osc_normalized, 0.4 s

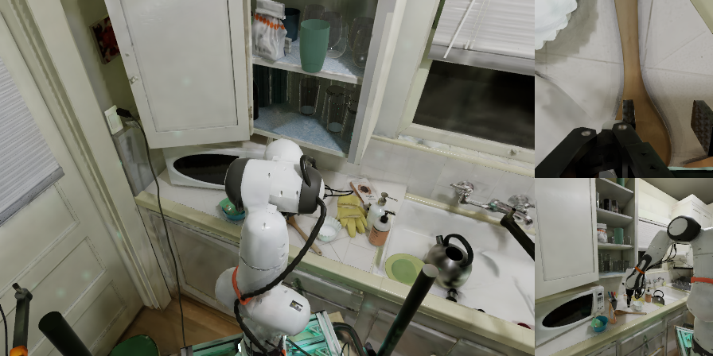R 452 -229 108, 10 -10 -99, -20 97 -12, 46. Camera -440 91 1193, 71 -17 -68, -24 -97 0

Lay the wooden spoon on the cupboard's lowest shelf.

[-0.003, -0.031, -0.024, 0.007, 0.033, 0.035, -0.04]
